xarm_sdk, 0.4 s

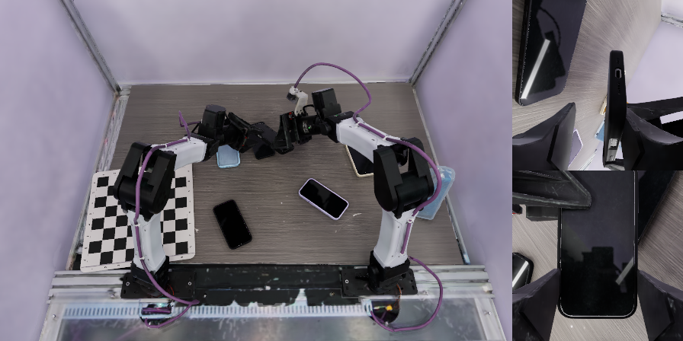R 412 -53 105, 30 76 -57, 60 -62 -50, 75. L 447 27 88, 57 -60 -56, 42 -37 83, 41. Camera -162 16 953, 48 1 -87, -1 -100 -2
right.set_servo_cartesian([412.0, -52.8, 105.4, -138.7, -40.3, 14.5])
right.set_gripper_position(708)
left.set_servo_cartesian([446.8, 26.7, 87.7, 123.9, 2.6, 45.3])
left.set_gripper_position(392)

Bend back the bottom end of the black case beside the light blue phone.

right.set_servo_cartesian([411.6, -52.8, 105.5, -138.9, -40.4, 14.6])
right.set_gripper_position(552)
left.set_servo_cartesian([455.9, 22.6, 100.4, 121.4, 1.5, 45.5])
left.set_gripper_position(0)
